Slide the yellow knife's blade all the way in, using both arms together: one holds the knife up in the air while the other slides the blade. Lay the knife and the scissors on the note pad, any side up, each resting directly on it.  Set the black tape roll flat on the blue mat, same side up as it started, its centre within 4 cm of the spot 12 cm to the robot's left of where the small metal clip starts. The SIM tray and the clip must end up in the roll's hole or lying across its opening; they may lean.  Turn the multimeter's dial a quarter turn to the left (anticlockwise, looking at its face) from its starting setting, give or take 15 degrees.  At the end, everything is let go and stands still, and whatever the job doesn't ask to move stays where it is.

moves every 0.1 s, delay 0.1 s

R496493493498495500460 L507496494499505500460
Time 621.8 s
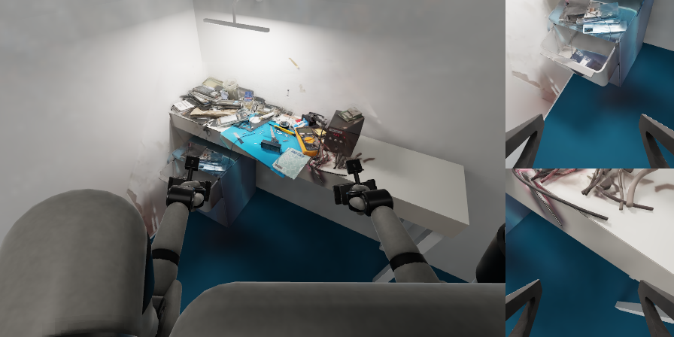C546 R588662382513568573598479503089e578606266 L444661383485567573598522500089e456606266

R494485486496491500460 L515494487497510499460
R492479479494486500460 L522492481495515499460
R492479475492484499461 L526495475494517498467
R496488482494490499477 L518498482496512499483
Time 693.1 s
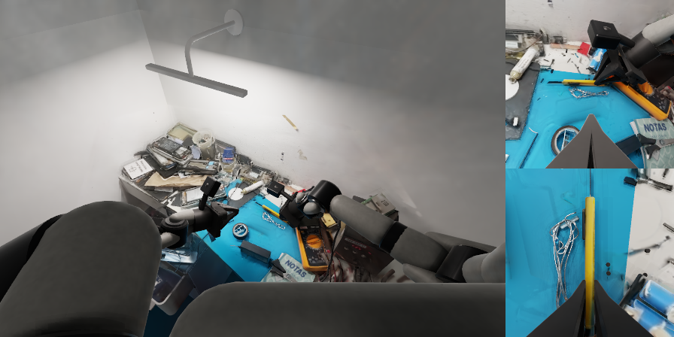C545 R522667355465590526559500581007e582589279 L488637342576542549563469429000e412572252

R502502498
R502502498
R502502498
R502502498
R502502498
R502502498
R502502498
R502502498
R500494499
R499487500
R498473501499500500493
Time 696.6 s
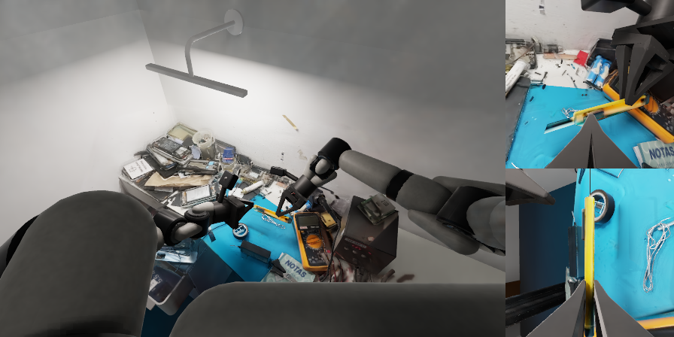C545 R516645344437569464534566567007e582572294 L498639349577542549563468429000e420582256

R497493506
R496493506
R498494505
R498496503
R499498502
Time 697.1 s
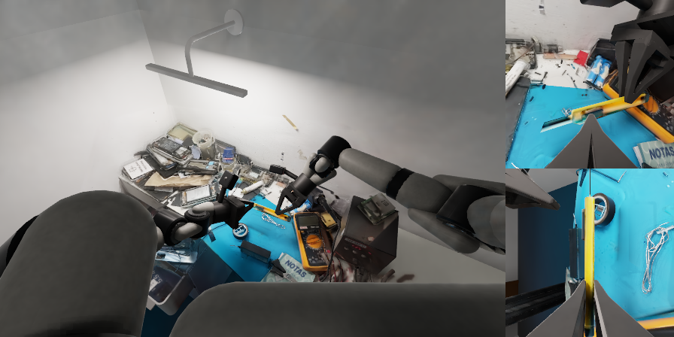C545 R515644345437569464533565568007e582571295 L498639349577542549563468429000e420582256

hold
hold
L503508502
L507515504
L509514504
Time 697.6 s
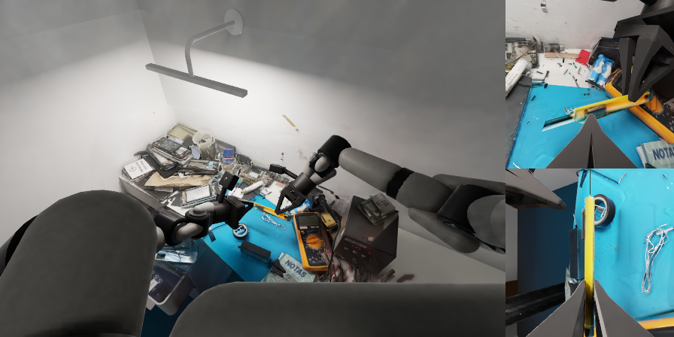C545 R515644345437569464533565569007e582571295 L498641349576543549564469429000e421583256

L508508505
L505504507
L504503507
R498498498 L506502503
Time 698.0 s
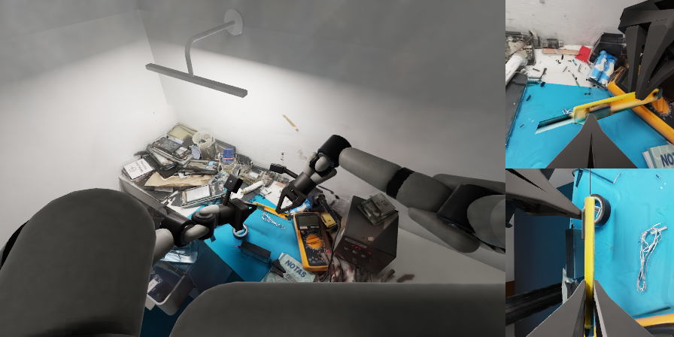C545 R516644346438571466534563569007e582571295 L501645351576542549563468429000e424587257

R496497497 L508501499
R494497496 L510501496
R493497496 L512500494
R492497496499499503493 L514500493
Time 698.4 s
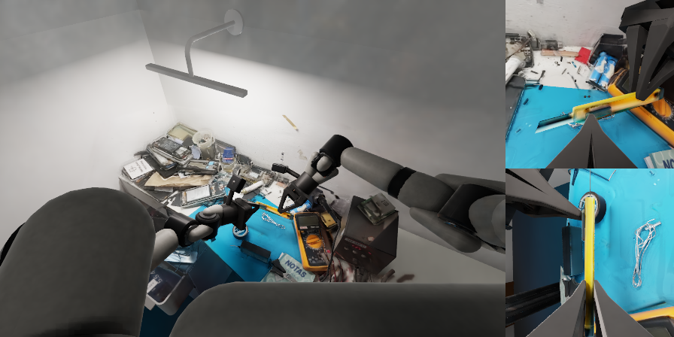C545 R518645346438571467535563569007e582571295 L503645351576542549563469429000e426588258

R492496496499499503493 L514499493
R491496496499498503493 L515499492
R491496496499498503493 L515500492
R491497495498498503493 L516500492
